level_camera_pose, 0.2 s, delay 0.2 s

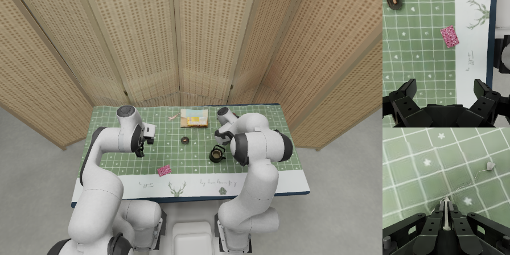R 308 1218 589, 39 91 -12, -31 0 -95, 5. L -247 943 417, 0 100 -2, -1 -2 -100, 85. Camera 1261, 0 87 49, 100 0 0
R577804397539591488469500405005 L438736354500600498499498400085

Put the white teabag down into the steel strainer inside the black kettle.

R577776395523597499498500400000
